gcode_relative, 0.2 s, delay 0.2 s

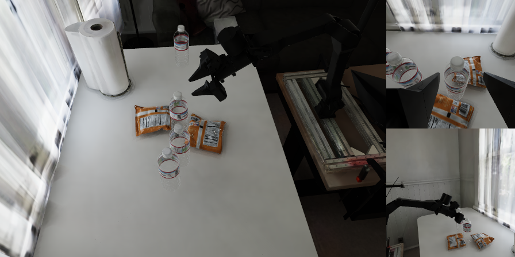R 526 26 221, 84 4 -54, 5 -100 1, 61. Camera 597 693 848, -6 -62 -78, -99 10 0

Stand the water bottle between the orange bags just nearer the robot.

G91 G1 X10.1 Y-0.1 Z-6.2 A0.1 B-0.2 C0.0 S56.0
